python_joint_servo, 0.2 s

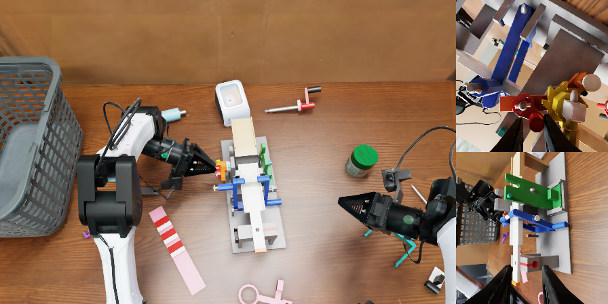R joints -30 73 49 -65 -63 -16, 249 -220 200, 47 75 -46, 3 -54 -84, 27. L joints -2 134 104 -84 65 -103, 382 82 127, -21 -90 -38, 81 6 -58, 17. Camera 20 36 866, 48 0 -88, -2 -100 -1
right.servo_j([-0.530, 1.275, 0.861, -1.131, -1.103, -0.286])
right.gripper.move(0.027)
left.servo_j([-0.027, 2.339, 1.810, -1.463, 1.140, -1.798])
left.gripper.move(0.017)

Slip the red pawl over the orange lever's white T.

left.servo_j([-0.028, 2.323, 1.810, -1.458, 1.130, -1.801])
